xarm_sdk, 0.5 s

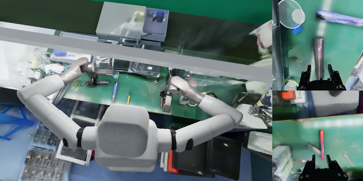R 301 -243 83, 1 0 -100, 21 98 0, 32. L 417 273 64, 1 0 -100, -100 -8 -1, 50. Camera -1 -39 1139, 31 1 -95, 3 -100 0
right.set_servo_cartesian([301.2, -243.1, 82.8, -179.9, 0.4, 167.9])
right.set_gripper_position(390)
left.set_servo_cartesian([416.8, 273.1, 64.4, -179.7, -0.2, -85.2])
left.set_gripper_position(609)

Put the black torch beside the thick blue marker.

right.set_servo_cartesian([301.4, -243.1, 83.0, -180.0, 0.4, 168.0])
right.set_gripper_position(375)
left.set_servo_cartesian([416.1, 273.6, 25.9, -180.0, -0.1, -85.2])
left.set_gripper_position(610)
